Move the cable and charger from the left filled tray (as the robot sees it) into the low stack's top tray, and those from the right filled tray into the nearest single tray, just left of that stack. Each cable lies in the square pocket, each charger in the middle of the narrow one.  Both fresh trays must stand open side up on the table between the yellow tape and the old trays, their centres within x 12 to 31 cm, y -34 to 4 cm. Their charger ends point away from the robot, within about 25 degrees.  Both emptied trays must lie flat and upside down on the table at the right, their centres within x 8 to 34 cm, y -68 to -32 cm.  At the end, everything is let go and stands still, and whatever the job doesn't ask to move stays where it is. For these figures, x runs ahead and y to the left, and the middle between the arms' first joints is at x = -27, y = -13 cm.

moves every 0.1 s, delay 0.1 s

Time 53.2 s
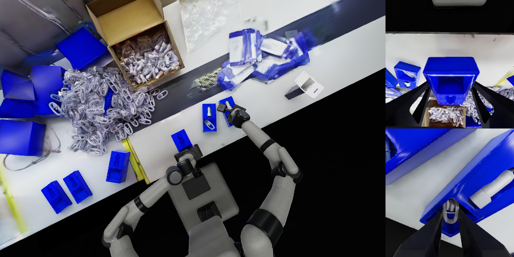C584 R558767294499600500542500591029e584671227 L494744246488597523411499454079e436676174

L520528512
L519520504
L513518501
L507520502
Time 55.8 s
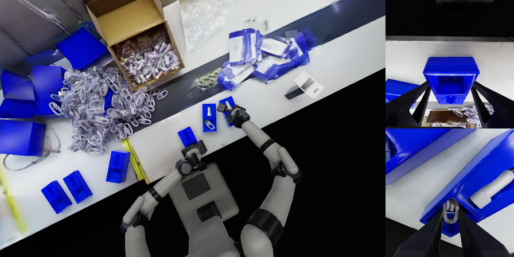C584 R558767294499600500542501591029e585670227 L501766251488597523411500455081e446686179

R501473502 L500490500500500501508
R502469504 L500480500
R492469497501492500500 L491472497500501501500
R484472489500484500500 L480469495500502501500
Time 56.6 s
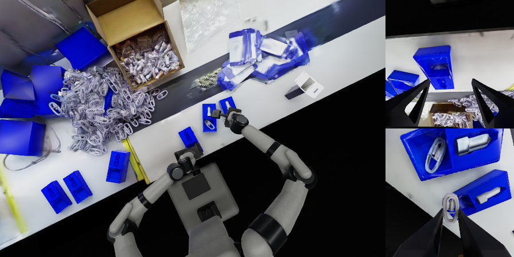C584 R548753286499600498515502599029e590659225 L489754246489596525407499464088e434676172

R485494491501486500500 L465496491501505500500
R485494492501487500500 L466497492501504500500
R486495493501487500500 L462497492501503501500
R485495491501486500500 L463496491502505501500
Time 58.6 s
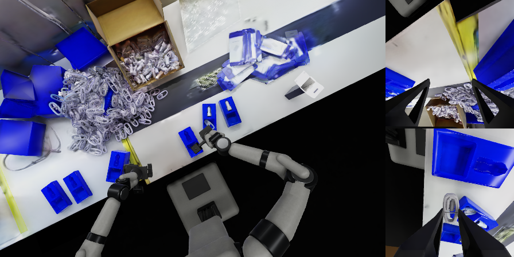C584 R520753263500600499432501574029e587656226 L431750227501594534400501499088e418653144

R480496489500486501500 L464490491501504501500
R481496490501485500500 L464489491502504501500
R483497490501487500500 L465489491502503501500
R481496489500486500500 L465489491502503501500
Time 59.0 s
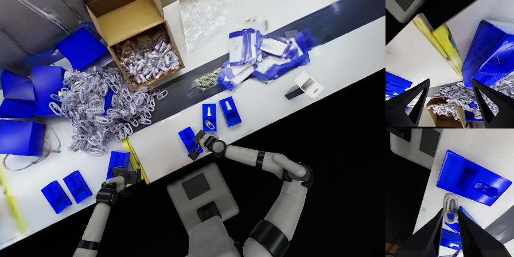C584 R513753258500600499420500560029e585656227 L418747222502594534400501505088e417650141

R481496489500485500500 L464488493502504500500
R483496490501487500500 L466488494502504501500
R484497492501488500500 L468490494502503501500
R486497492501488500500 L474492495502503500500
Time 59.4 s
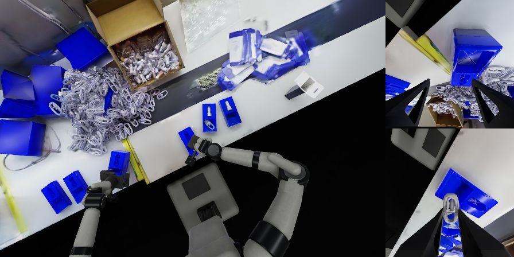C584 R507752253500600499410500544029e582657228 L407745219505594535401501512088e417649139

R486496493501489500500 L475493495502502501500
R490497495501492500500 L479495495502502501500
R493497498500495500500 L487496498
R496502500500497500500 L492500500
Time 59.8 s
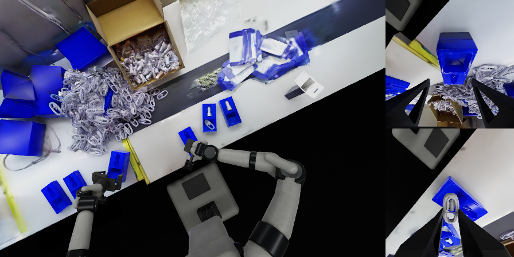C584 R502752249499600498406500533029e580658229 L399743218505593536401500515088e417648139

R498506502 L496504501e502497506
R499508502501498499500 L498506501e503497508
R498507501 L501505502
R498507499 L501499509
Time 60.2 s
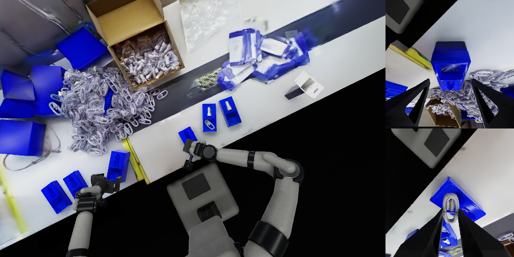C584 R502753250500600499405500531029e579659229 L398747215505594534401500515088e418648140

R499507500 L499499507
R500507501 L498502503
R500507501500499500500 L499502504e503497507
R499504501 L500500505e503496507
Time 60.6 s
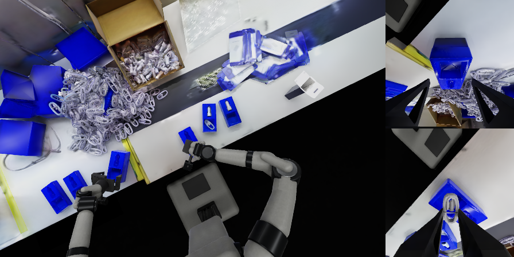C584 R502756250500600499405501531029e578660229 L397748217505593536401499515088e418648141

R499502501 L501498503
L498494507
R500500502 L498495506
R500500502 L499499501
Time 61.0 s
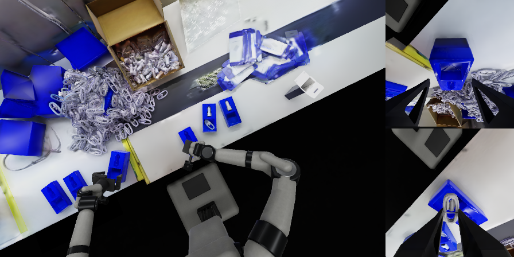C584 R502756249500600499405500531029e578661229 L398748217505593536401500515088e418648142

hold
hold
hold
hold
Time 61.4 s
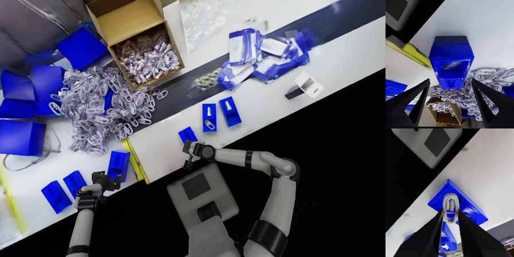C584 R502756250500600499405500530029e578661229 L398747217505593537401500515088e418648142

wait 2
R500502502501498500500 L499502500
R501504503501497500500 L499504500
R502505503500497500500 L498506500
R501505503 L500506501
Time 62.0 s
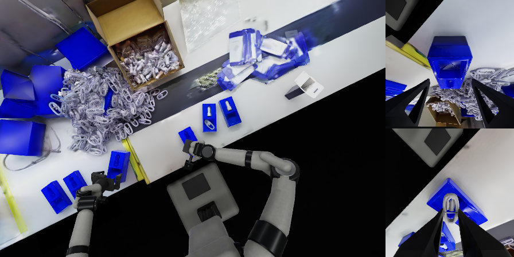C584 R502757251500600500404500527029e578661229 L396747217505593537401499514088e418648142

R500505502500499500500 L500507501
R500506500 L501508500e503500508
R500506500 L501508500e503499509
R500507500 L502507500
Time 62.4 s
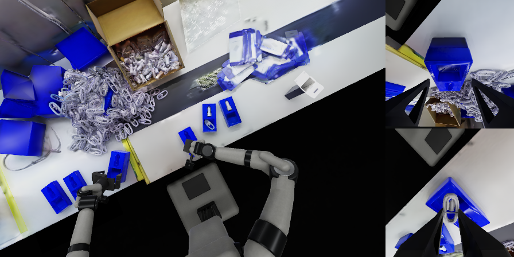C584 R502760251500600500403500526029e577662230 L397752215505593535401500515088e419649144

R500507499 L500501506
R499506499 L500503504
R499506500 L500505502
R500507499 L501505503
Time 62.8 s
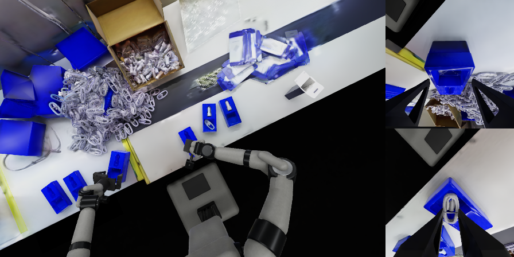C584 R502762251500600500403501526029e576663230 L396752217505593537401499515088e419649145

R500507499 L501506501
R500506499 L500507501e503501508
R500506499 L500507501e503501508
R500506499 L502508500
